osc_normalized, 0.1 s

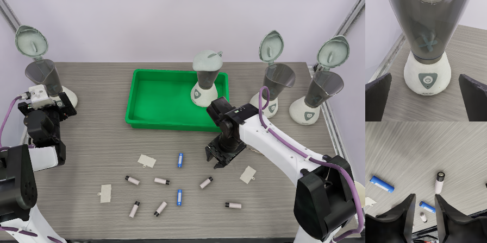R 299 -101 78, 5 3 -100, -76 -65 -6, 27. L 508 446 110, 95 30 -8, 31 -95 1, 89. Camera -3 7 850, 50 -1 -86, -1 -100 1

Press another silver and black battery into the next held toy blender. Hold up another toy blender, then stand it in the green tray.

[-0.009, 0.003, -0.009, 0.005, 0.010, -0.009, 0.36, 0.000, 0.000, 0.000, 0.000, 0.000, 0.000, -1.00]
